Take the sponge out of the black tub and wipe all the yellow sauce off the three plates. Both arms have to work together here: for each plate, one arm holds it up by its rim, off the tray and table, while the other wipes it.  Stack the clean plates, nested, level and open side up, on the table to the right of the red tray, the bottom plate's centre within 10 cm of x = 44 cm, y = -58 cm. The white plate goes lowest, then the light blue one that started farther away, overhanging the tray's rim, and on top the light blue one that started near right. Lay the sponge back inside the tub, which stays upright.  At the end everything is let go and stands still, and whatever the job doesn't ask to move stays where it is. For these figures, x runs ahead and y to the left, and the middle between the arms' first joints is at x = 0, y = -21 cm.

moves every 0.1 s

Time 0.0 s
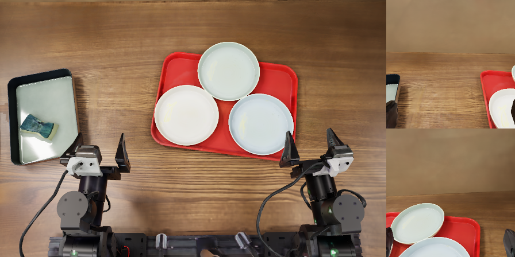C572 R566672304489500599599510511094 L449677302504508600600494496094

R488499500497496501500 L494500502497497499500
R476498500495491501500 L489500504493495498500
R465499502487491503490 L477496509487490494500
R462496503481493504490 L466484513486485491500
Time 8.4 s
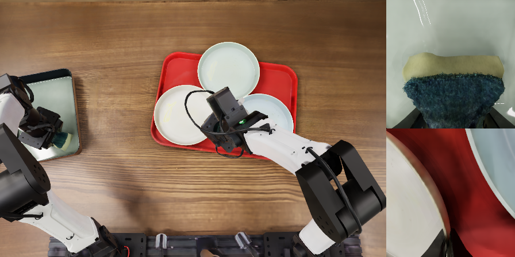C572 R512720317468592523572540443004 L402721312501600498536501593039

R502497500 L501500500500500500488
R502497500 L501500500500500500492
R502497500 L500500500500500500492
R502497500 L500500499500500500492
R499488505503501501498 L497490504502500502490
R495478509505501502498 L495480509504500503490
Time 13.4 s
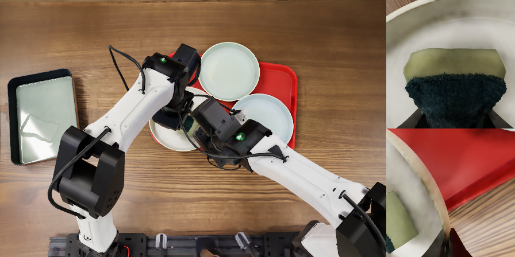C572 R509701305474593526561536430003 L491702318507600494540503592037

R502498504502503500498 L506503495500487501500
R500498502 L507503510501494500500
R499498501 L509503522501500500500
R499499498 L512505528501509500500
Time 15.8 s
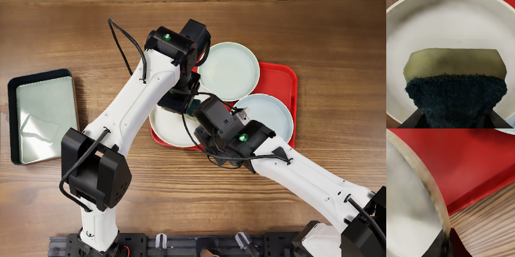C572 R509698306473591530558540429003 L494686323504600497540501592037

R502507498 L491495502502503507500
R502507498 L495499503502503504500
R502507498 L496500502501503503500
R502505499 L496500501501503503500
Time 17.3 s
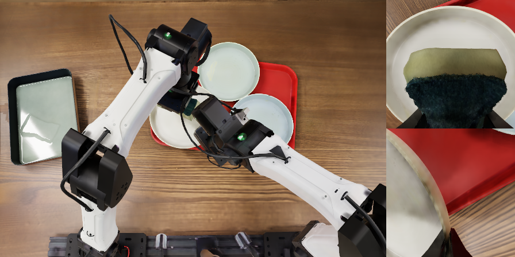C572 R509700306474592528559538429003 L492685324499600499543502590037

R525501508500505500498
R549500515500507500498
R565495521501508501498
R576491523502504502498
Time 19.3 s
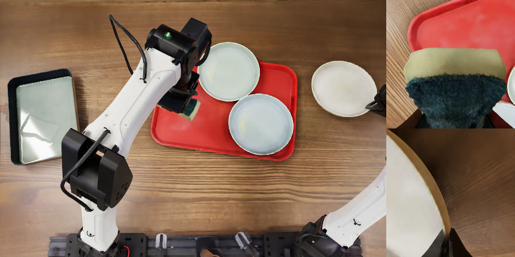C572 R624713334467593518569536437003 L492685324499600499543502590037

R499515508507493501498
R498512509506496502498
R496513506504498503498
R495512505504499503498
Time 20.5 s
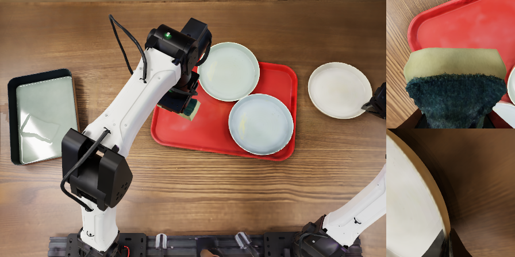C572 R624719336467592522572539443003 L492685324499600499543502590037

R497501501
hold
hold
hold
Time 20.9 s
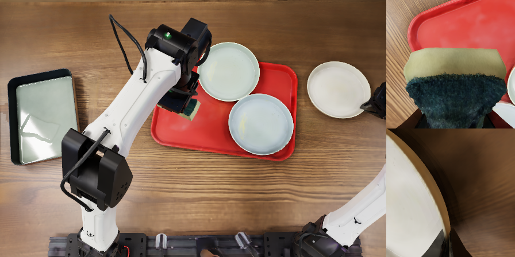C572 R623719336466591523572541444003 L492685324499600499543502590037

hold
hold
R501501500500500500528
R501500500500500500528
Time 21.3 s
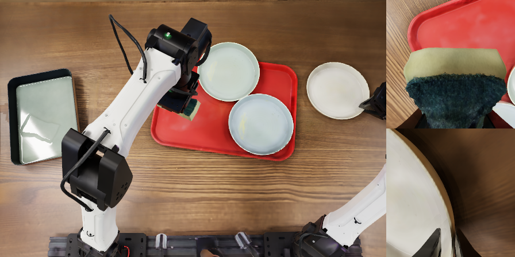C572 R623719336466591523572541444021 L492685324499600499543502590037

R501501500500500500517
hold
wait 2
R504491503501500498508
R506482507503500497508
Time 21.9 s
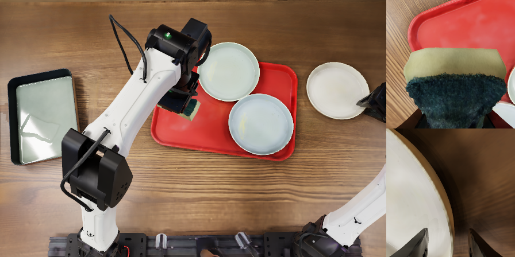C572 R623719336465591523572541444036 L492685324499600498543502590037

R509466510504500495506
R512451513506500494500
R496434516507497494500
R480422519508493493500
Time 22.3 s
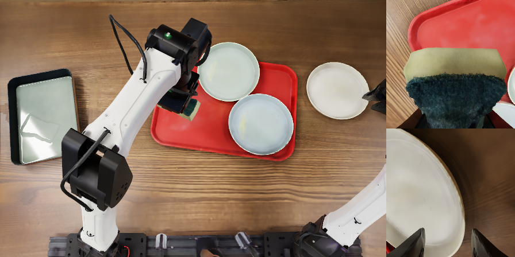C572 R624710338465591523572542444039 L492685324499600498543502590037

R447431514505487495500
R416446510501481498500
R405464513501479498500
R407478516503480497500
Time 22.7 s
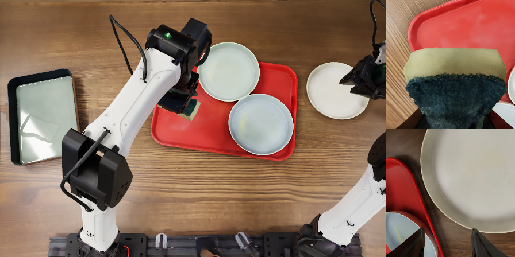C572 R599697343462591517583541463039 L492685324499600498543502590037

R414483521505482495500
R417481524507483495500
R418481524508484494500
R420481526508485494500
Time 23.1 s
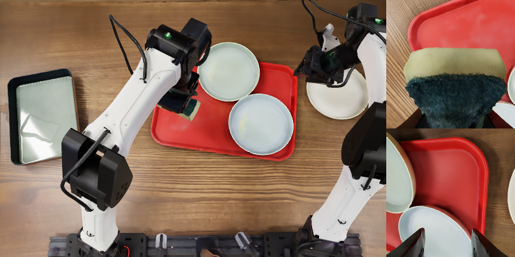C572 R569696351461591512590541486039 L492685324499600498543502590036

R435502516503489494500
R449528504497493495500
R473542508498499495500
R488540515502503496500
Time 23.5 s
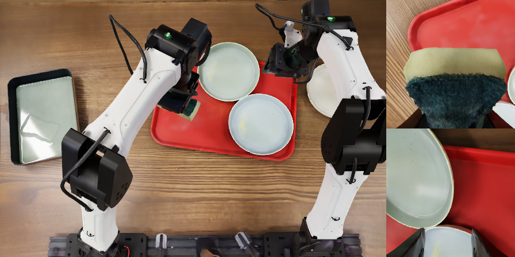C572 R553703356462592512592539497039 L492685324499600498543502590036

R496522512503504497500
R498508503500504497500
R497502498498503497500
R497501498499502497500
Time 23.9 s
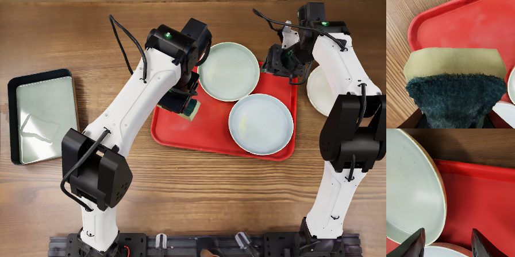C572 R553707359463592515592538496039 L492685324499600498543502590036

R497501499
R496500498
R497500499
hold
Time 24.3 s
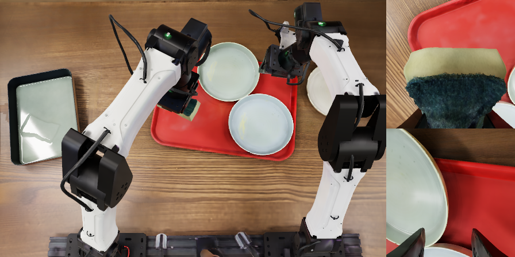C572 R552707358465593515593536495039 L492685324499600498543502590036

hold
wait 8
R497505499499499501500
R495512499498499501500
R493519500
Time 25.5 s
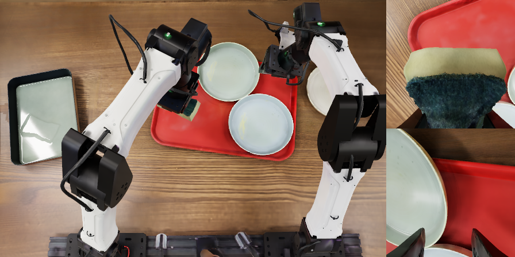C572 R552708359466593515593535495039 L492685324499600498543502590036

R491524501
R491527501497500500500
R491525502
R492520504499501501500
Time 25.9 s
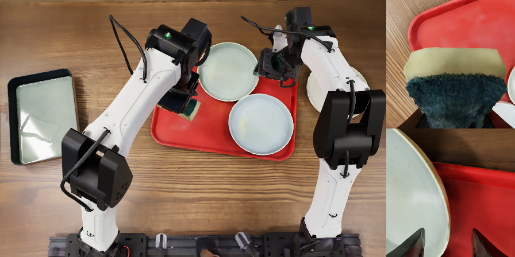C572 R549713360465593515593536496039 L492685324499600498543502590036

R493517506
R496513503
R497511501
R499507502
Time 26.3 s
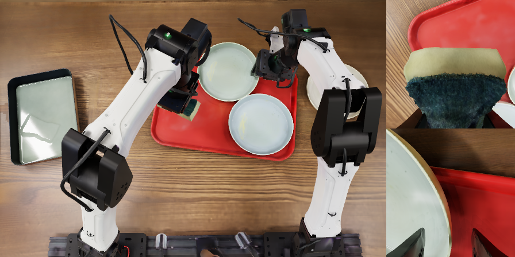C572 R548716360465593515593536495039 L492685324499600498543502590036

R499506502
R499506502
R499504502
R499501502
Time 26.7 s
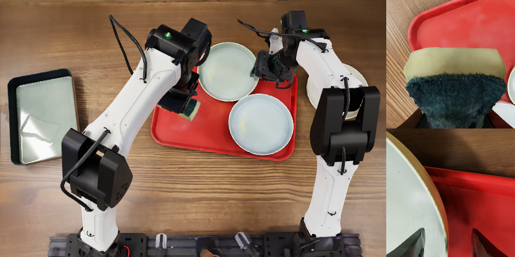C572 R548718360465593513593536494039 L492685324499600498543502590036

R499499502
R499498503
R499497503
R499498502
R499497502
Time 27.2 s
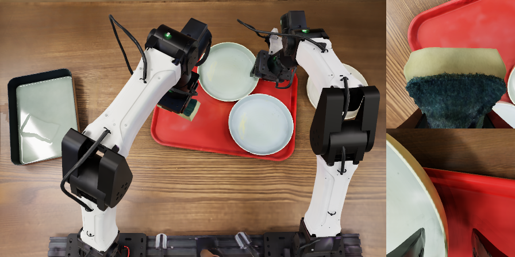C572 R548718360465593514593536494039 L492685324499600498543502590036

R499498501
R499498502
R500499501
hold
hold
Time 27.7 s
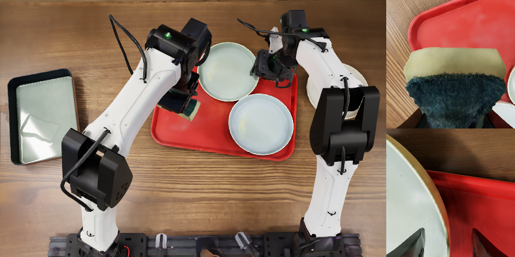C572 R548717361465593514593536494039 L492685324499600498543502590036

hold
R500500499500500500461
R500500499501500500461
R500500499500500500486
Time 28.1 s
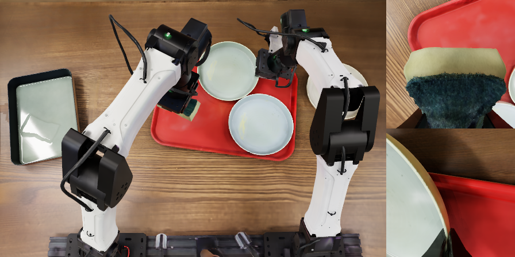C572 R548717362465592515593536495003 L492685324499600498543502590036

R500501497
R500501497
R500501497
R500492502501500500498
R499483508503500500498
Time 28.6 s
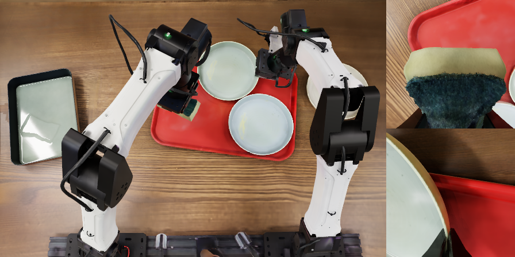C572 R548717361465592515593536495003 L492685324499600498543502590036

R497468509505500500498
R495454510507500500498
R483452481502499500498
R472450454498499500498
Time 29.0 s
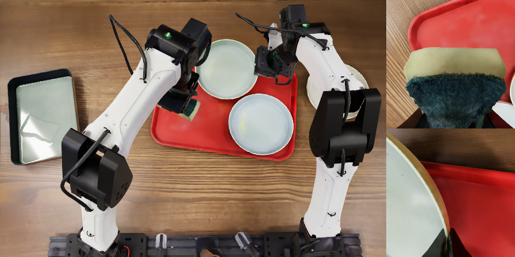C572 R545710358465593512593536495003 L492685324499600498543502590036

R462458433495502500498
R459472426494505500498
R460486427493509500498
R460490435495512500498
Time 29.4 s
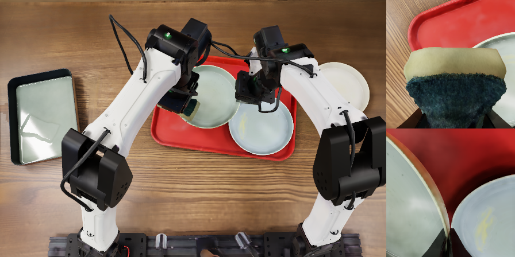C572 R529703332464593504593536492003 L492685324499600498543502590036

R462489444497515500498
R465488449497517500498
R475489465497522501498
R484491479497525501498
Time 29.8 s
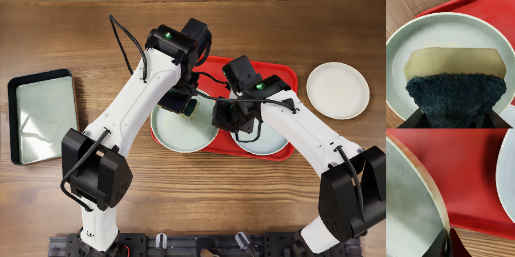C572 R516702315464593503591536479003 L492685324499600498543502590036

R495492494499521500498
R501493500500514499498
R503493503502508499498
R503493503503505500498
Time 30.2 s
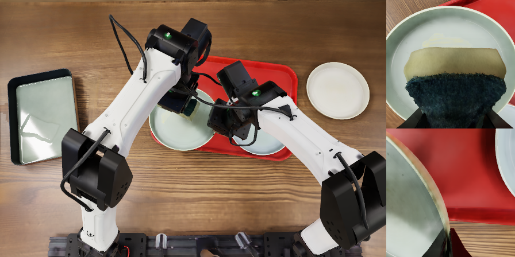C572 R515702313465594504587534466003 L492685324499600498543502590036

R503493503504503500498
R503493503504502500498
R502493503503501500498
R501496502
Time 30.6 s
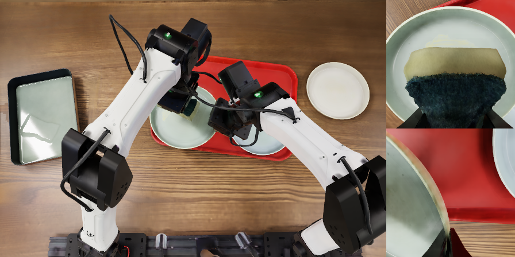C572 R515700314465593507587535465003 L492685324499600498543502590036

hold
hold
hold
hold
L498509496497499501500
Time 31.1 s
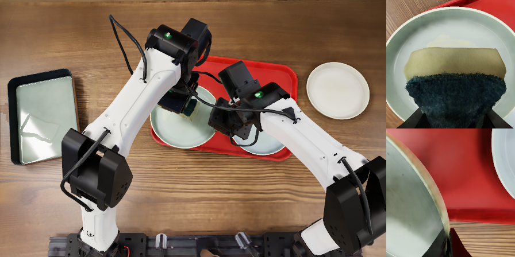C572 R516700314465593508587535465003 L492685324499600498543502590036

L496518492495499502500
L496533489492499501500
L498542489492499500500
L503541493494500498500
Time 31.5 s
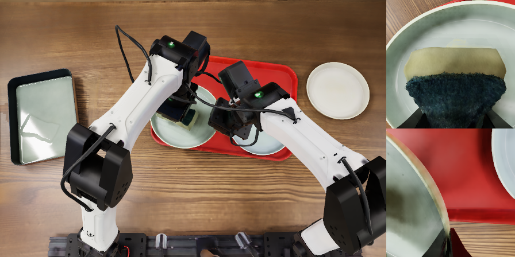C572 R516700314465593508587535465003 L491695320498600491543509590036

L506537496496500496500
L515526517501503495500
L523517533504505495500
L519511533503509496500
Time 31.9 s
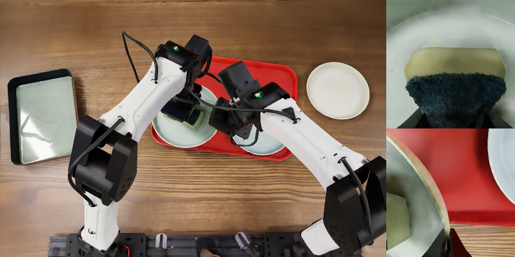C572 R516700315467594509587534464003 L496701325503600493545505589036

R498499499 L511509526501512498500
R498499499 L492508505497508501500
R498499499 L478508493495503502500
R498499499 L471507476495496503500
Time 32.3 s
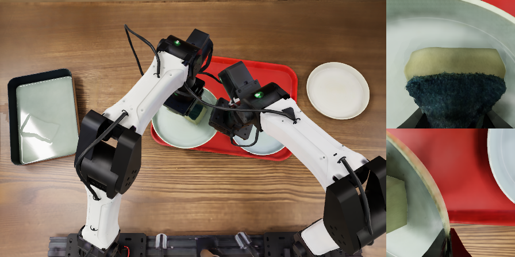C572 R516700314466594508587534464003 L495702326505600492551504586036

R498498500 L468504463496492503500
R499497503 L482503465499488503500
R499498503 L495504472500485502500
R500498503 L505505491501485502500
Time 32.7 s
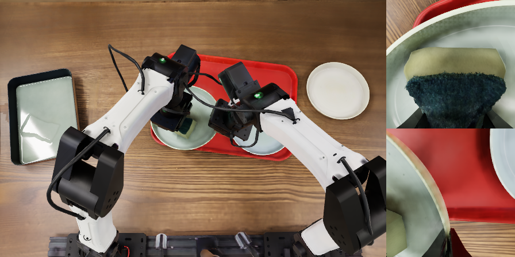C572 R516701313465594507587535465003 L490701316505600492542505591036

R500498503 L510504502501486501500
R500498503 L512505518501493501500
R500498503 L513505531502499500500
R500498502 L517507537502508500500
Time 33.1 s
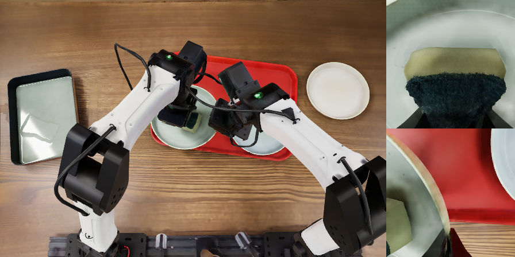C572 R516700314466594508587535465003 L494701321506600495536502593036

R500498501 L517508535502515501500
R499498501 L511507526500518501500
R499498501 L505507519499517502500
L490507504497511502500
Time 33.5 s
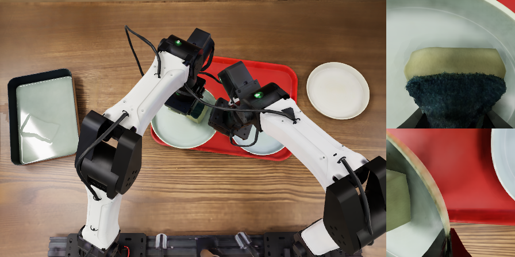C572 R516700314466594508587535465003 L497701328506600494549503587036

L478507493496505503500
L471507475495498504500
L468505463496492504500
R499499502 L480504465498488503500
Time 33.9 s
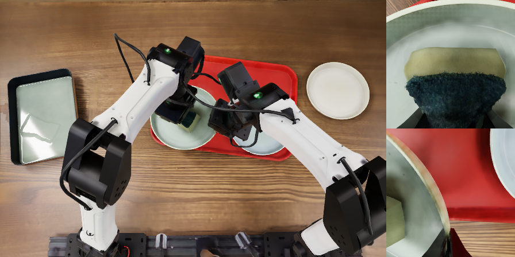C572 R516700313466594507587534465003 L491701320505599491548506588036

R499499502 L494505472500485503500
R499499502 L505505491501485502500
R499499502 L509505503501486501500
R499499502 L511505519502493501500
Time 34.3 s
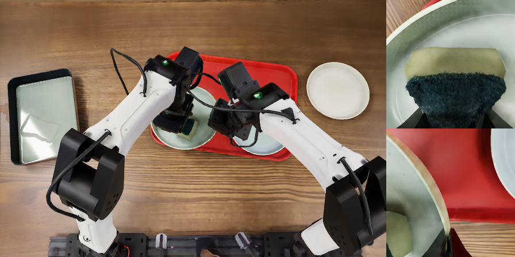C572 R516700314466594508587535465003 L491701316505600493536505593036

L513506531502499500500
L513494530504506500500
R500501497 L509484522504510500500
R500502497 L505469515505509500500
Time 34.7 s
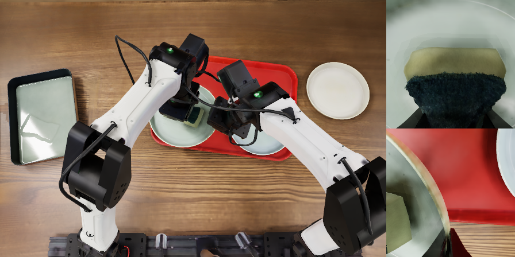C572 R515699315465593509587536466003 L495697323507600496539501592036

R502504497 L503462513506507501500
R503504497 L495467505504504505500
R504504498 L488472499502502509500
R504504498 L490483500502502508500
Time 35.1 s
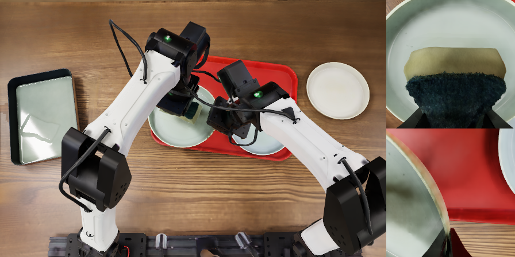C572 R514699315464593509586537466003 L493687322503600495542503591036

R503504498 L495490506504502505500
R503504498 L498495507504501503500
R503504498 L499496506503501502500
R503504498 L500496506503501501500
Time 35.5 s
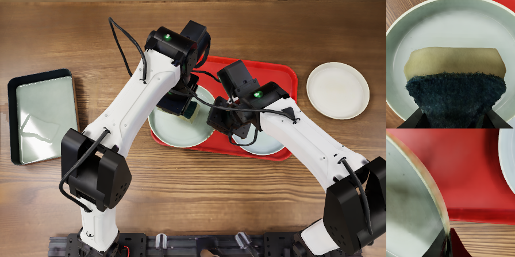C572 R514699315464593509586537466003 L492686323501600496542503591036

R503504498 L500496506503501501500
R503504498 L500497504
R503503498 L500498503
R502503498
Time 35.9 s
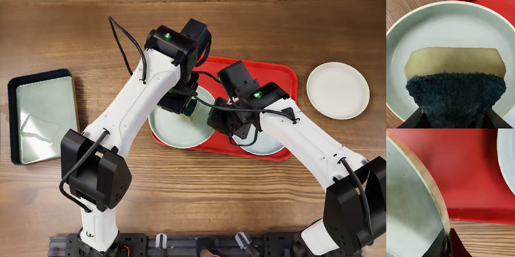C572 R515699314464593508587536465003 L492685324500600499542501591036

R501502499
R501501499
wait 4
R510500503500502500498
R520500506500504500498
